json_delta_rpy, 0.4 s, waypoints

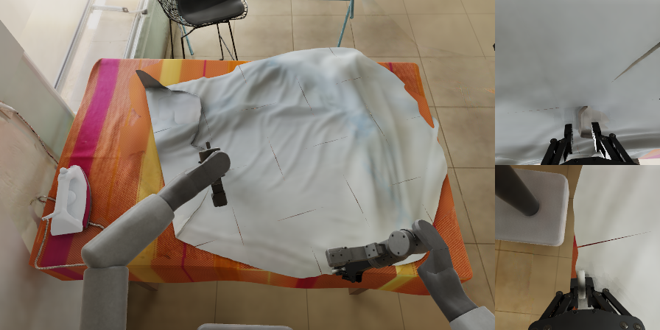R 324 -288 14, -7 46 -88, 99 16 0, 9. L 671 95 23, 48 13 -87, -25 97 0, 25. Camera 130 -58 1013, 47 3 -88, 2 -100 -3

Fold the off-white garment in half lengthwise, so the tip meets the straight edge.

{"right": {"position": {"x": 0.1, "y": 0.1, "z": 0.2}, "grip": 0.00}, "left": {"position": {"x": 0.5, "y": 0.1, "z": -2.3}, "rotation": {"roll": 0.0, "pitch": 0.3, "yaw": 0.0}}}
